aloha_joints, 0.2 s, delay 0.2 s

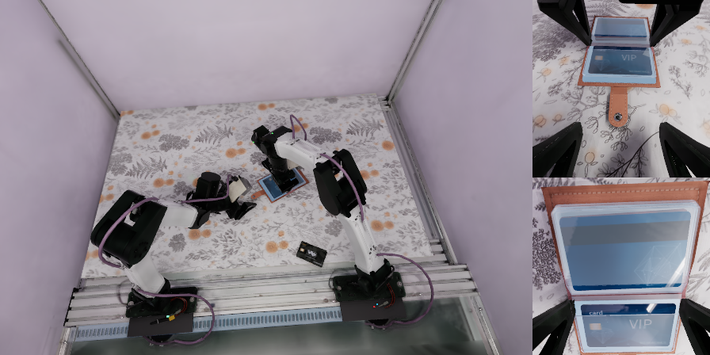R joints 34 132 106 -66 5 97, 374 -79 23, 3 -10 -99, -90 -44 2, 92. L joints -30 103 36 27 27 19, 311 41 31, 37 -73 -57, -88 -47 3, 70. Camera -119 -12 912, 50 -1 -87, -7 -100 -2
[-0.520, 1.794, 0.624, 0.469, 0.464, 0.339, 0.75, 0.590, 2.301, 1.858, -1.152, 0.095, 1.686, 0.99]

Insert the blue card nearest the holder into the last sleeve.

[-0.449, 1.692, 0.543, 0.444, 0.533, 0.403, 0.75, 0.587, 2.282, 1.956, -1.273, 0.088, 1.672, 1.00]
